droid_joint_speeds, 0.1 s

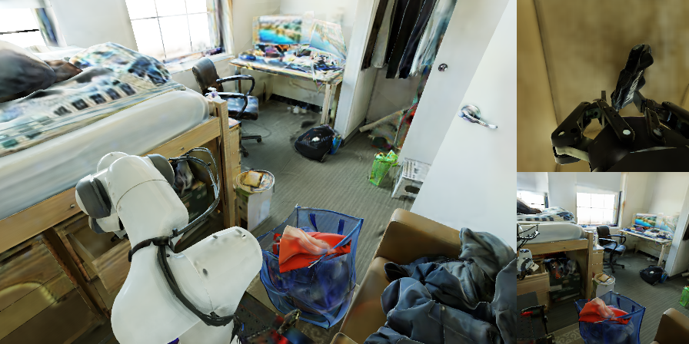R joints 75 75 1 -78 19 169 56, 196 714 594, 0 32 -95, 1 95 32, 53. Camera -141 -230 1526, 66 47 -59, 58 -81 0

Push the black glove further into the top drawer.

[0.00, 0.00, 0.00, 0.00, -0.01, 0.00, 0.01, 0.40]
